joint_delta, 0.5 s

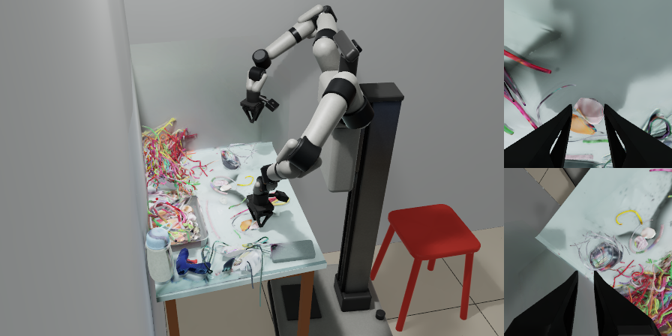R joints -66 99 -79 -124 -29 -30 -55, 266 -314 215, 0 0 -100, 61 79 0, 21. L joints -59 40 -104 -105 -43 9 -51, 287 92 15, 7 3 -100, -36 93 0, 42. Camera 453 1585 1280, -8 -82 -56, -100 9 0

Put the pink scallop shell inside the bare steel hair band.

R500500500500500500500501 L371595502345558480443499
